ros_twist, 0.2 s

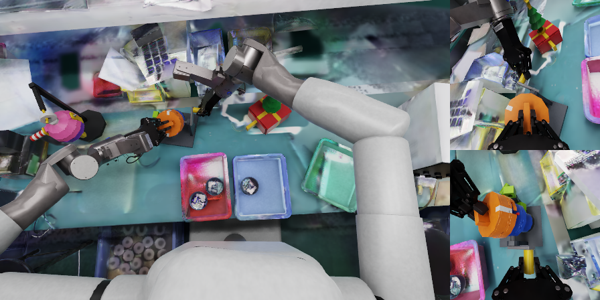R 479 113 117, -8 52 -85, 97 -14 -17, 18. L 413 213 153, 56 -67 -48, -80 -31 -51, 12. Camera 138 3 855, 27 4 -96, 1 -100 -4

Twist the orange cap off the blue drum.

right_twist: {linear: {x: 0.000, y: 0.000, z: 0.000}, angular: {x: 0.00, y: 0.00, z: 0.00}}
right_gripper: {position: 0.000}
left_twist: {linear: {x: -0.009, y: -0.002, z: 0.012}, angular: {x: 0.00, y: 0.00, z: 0.00}}
left_gripper: {position: 0.000}
